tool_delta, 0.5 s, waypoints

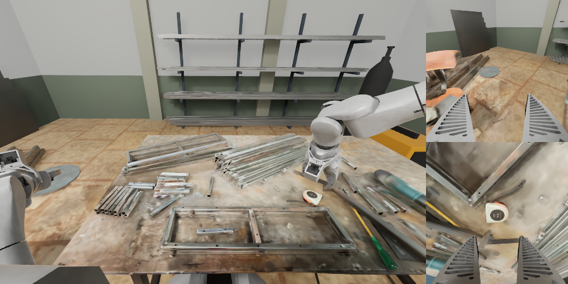R 423 446 544, 35 86 36, -72 0 69, 86. L -630 403 484, -60 44 67, 75 3 66, 119. Base. Camera 565, 0 46 89, 100 -1 0

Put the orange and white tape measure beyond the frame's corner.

R499500498500500500501 L500500500 B500500500
